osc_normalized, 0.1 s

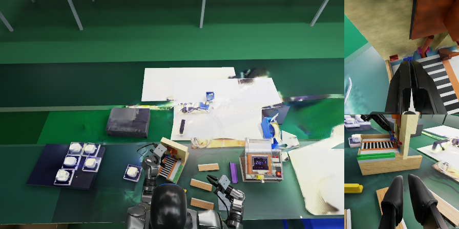R 230 -192 126, 62 76 -18, 78 -62 5, 8. L 364 41 112, 56 -48 -67, -65 -76 -1, 2. Camera -97 -6 1178, 57 0 -82, -1 -100 -1

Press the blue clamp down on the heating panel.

[0.000, 0.000, 0.000, 0.000, 0.000, 0.000, 0.79, 0.000, 0.001, -0.008, -0.001, 0.007, 0.000, 0.95]
